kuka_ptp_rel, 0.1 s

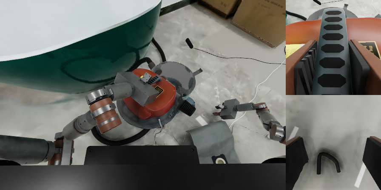R joints -83 63 126 -25 56 63 -121, 569 -573 32, 26 41 -87, 84 -53 0, 56. L joints -101 -109 160 -118 28 96 -29, 485 -35 511, 57 -52 -64, -67 -74 0, 25. Torso joints 64. Base. Camera 155 1 990, 50 -1 -86, -1 -100 1

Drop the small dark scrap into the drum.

R: PTP_REL {A1 -0.28, A2 0.09, A3 0.03, A4 -0.37, A5 0.07, A6 0.08, A7 0.08}
R: GRIP(56.3)
L: GRIP(0.0)
